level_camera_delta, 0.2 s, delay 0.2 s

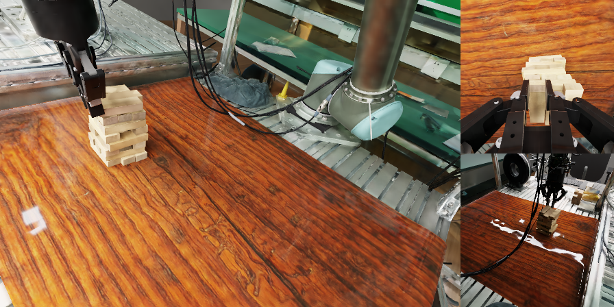R -172 244 383, 13 98 11, -64 0 77, 25. Camera 371, 13 60 79, 98 -21 0

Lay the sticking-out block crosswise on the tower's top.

R500500501500500500526
